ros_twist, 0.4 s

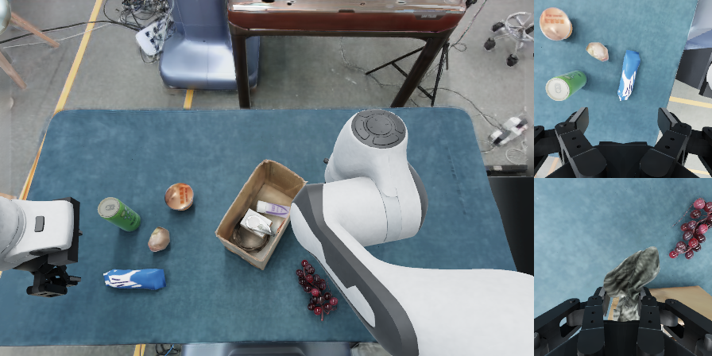R 473 -167 209, 2 -3 -100, -84 54 -3, 29. L 324 334 304, 0 1 -100, -97 -23 0, 77. Camera 245 -16 875, 39 0 -92, 3 -100 1

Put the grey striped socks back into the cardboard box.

right_twist: {linear: {x: -0.012, y: 0.240, z: 0.003}, angular: {x: -0.01, y: 0.00, z: -0.98}}
right_gripper: {position: 0.000}
left_twist: {linear: {x: 0.000, y: 0.000, z: 0.000}, angular: {x: 0.00, y: 0.00, z: 0.00}}
left_gripper: {position: 0.077}
